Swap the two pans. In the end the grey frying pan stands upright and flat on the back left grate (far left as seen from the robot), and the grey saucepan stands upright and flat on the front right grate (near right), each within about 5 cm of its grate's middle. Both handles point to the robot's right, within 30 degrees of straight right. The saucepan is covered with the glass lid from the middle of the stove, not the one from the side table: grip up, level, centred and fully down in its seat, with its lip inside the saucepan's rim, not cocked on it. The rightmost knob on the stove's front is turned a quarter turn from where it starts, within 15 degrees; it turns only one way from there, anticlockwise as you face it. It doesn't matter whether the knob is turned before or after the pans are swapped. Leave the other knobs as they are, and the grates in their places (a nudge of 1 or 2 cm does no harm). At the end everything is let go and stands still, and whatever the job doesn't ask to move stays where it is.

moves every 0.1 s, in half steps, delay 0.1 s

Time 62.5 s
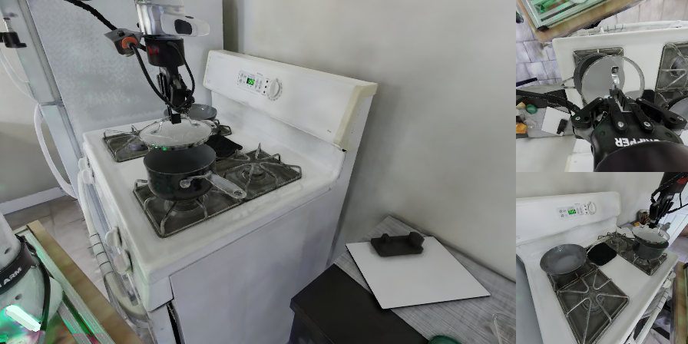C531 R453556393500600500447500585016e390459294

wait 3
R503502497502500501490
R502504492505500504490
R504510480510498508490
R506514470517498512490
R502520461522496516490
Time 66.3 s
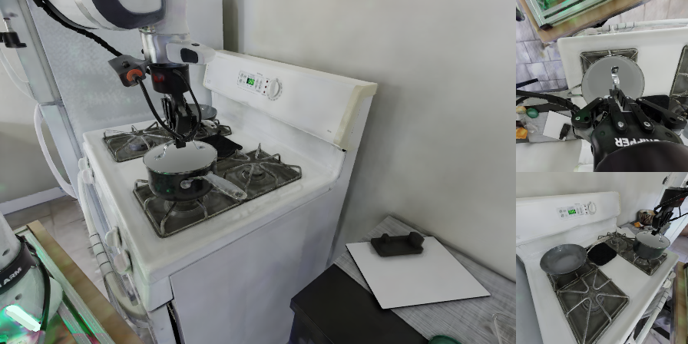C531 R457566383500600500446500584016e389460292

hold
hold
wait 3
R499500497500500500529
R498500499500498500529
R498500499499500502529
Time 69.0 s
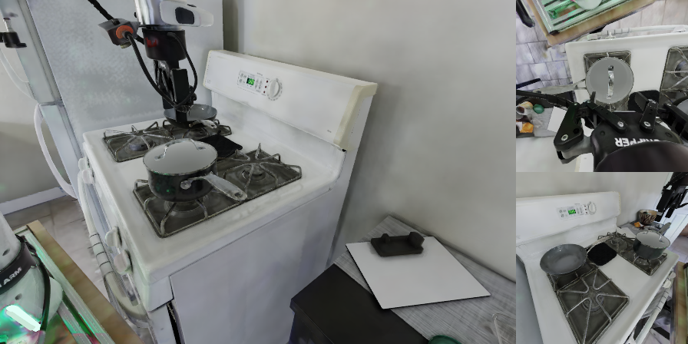C531 R456549383500600500446500584088e386462287

R508432520
R508462513
R508482509
R508492507
R508496507
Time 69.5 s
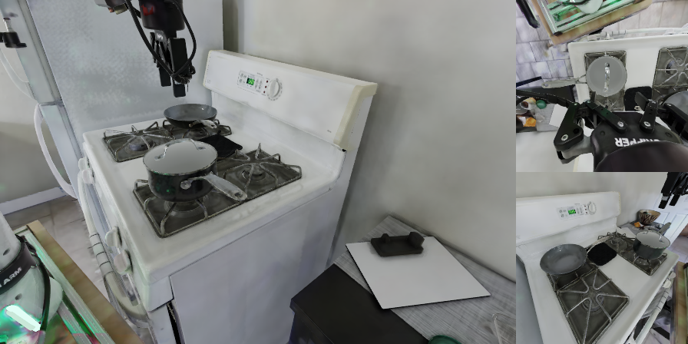C531 R456539385500600500446500584088e386462287

R508496507
R508496509
R508498507
R506498506
R503500503
hold
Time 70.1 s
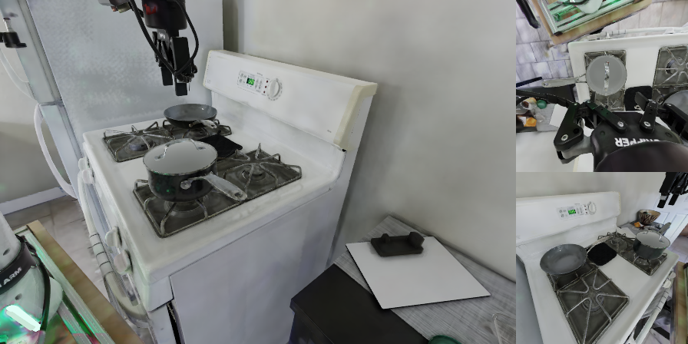C531 R457539386500600500446500584088e387461289

hold
hold
hold
hold
hold
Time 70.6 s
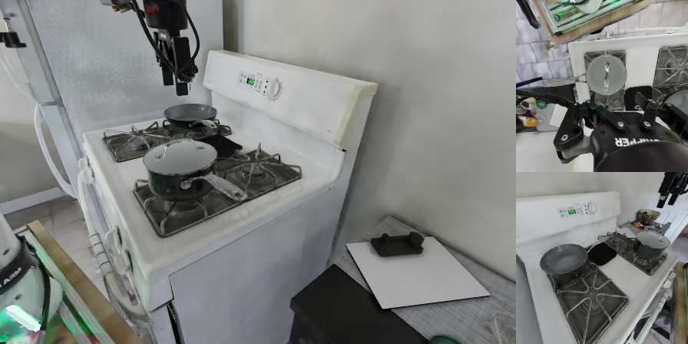C531 R457539386500600499446501584088e387461289

hold
hold
hold
hold
hold
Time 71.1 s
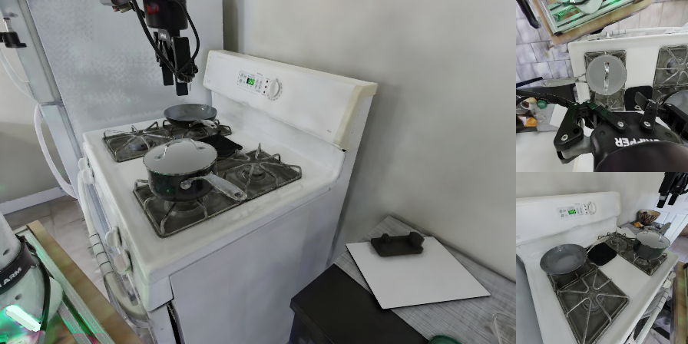C531 R457539386500600499446501584088e387461289

hold
hold
hold
hold
hold
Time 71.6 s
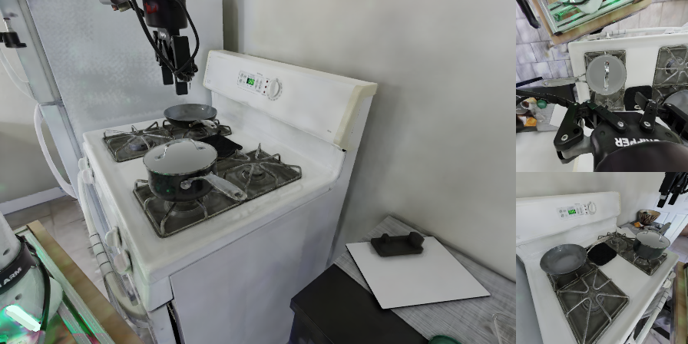C531 R457538386500600499446500584088e387461289

done
